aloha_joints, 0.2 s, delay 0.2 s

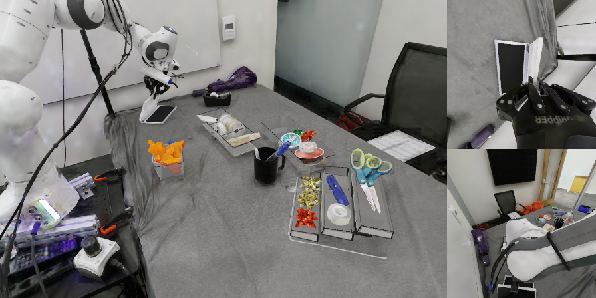R joints 41 47 3 -84 29 124 -28, 447 547 107, -34 28 -90, -70 56 44, 10. Camera 246 -732 618, 33 75 -57, 89 -44 -7
[0.714, 0.826, 0.049, -1.461, 0.505, 2.159, -0.490, 0.12]

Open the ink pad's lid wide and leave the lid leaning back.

[0.743, 0.796, 0.040, -1.463, 0.323, 2.052, -0.726, 0.00]
